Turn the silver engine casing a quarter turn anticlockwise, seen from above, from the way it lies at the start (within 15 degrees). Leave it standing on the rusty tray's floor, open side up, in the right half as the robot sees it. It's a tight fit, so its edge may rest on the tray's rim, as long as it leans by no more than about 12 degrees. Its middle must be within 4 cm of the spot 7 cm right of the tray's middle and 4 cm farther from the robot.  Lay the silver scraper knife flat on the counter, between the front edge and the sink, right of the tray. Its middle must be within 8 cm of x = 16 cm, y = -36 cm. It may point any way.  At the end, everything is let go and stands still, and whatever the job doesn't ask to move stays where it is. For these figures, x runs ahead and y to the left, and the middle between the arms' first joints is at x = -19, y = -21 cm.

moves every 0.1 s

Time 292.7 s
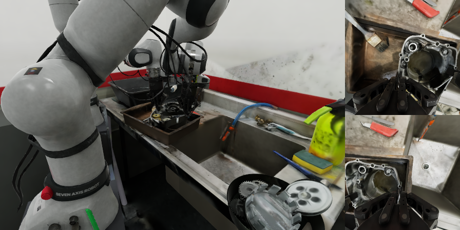C524 R516607478493600504579508440007e504483372 L478607497505600495586493449006e406451480

R504513502 L505517504
R505510503500503499494 L505514504
R505510503500503499494 L506515505
R505511503500503499494 L506516505
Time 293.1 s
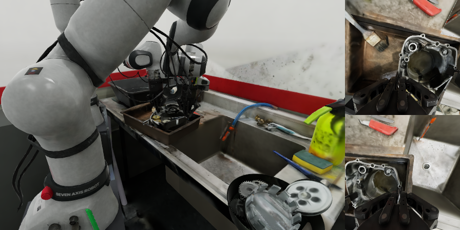C524 R516609477493600504579508440007e504484372 L478609497505600495586493449006e409451480

R506510503500503498494 L506515505
R506508503500503498521 L506513505502500500521
R505506504500502498521 L505512505502500500521
R505506504500502498521 L505512505502500500521
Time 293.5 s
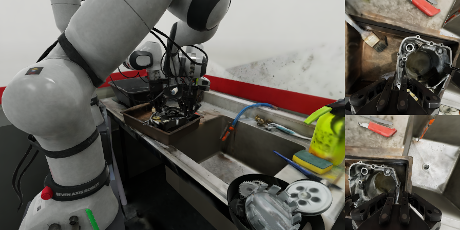C524 R518609478494600505579508439023e504484373 L479609496506600494586492449022e410451480

R501508500499501499510 L503513505502499501510
R497509498 L500514506
R496507498 L499514506
R496504499 L497515505502499502500
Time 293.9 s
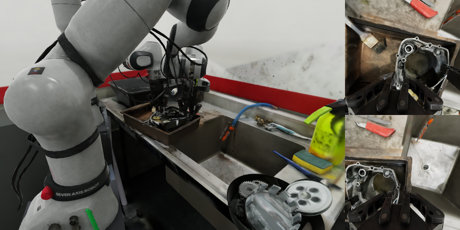C524 R518611478495600504578507438028e504485374 L480609497508600495585491449027e411452480

R498502499 L497513504501499503500
L497511503
L499506502
L500502501
